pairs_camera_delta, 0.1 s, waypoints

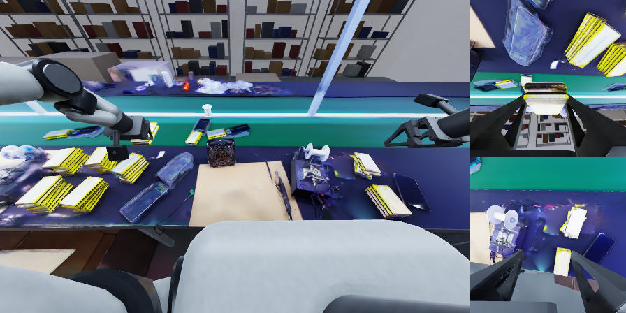R 518 -39 410, -13 34 93, 99 5 13, 84. L -339 -69 479, -7 28 96, -100 4 -9, 62. Base. Camera 494, 0 -70 -72

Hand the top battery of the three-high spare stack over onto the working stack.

R: position x=+24 y=+41 z=-4 rotation rx=-4.8 ry=+2.9 rz=+0.3 grip=+2 | L: position x=-40 y=+21 z=+4 grip=-41 | base forward=+0 left=+0 turn_left=-0.1
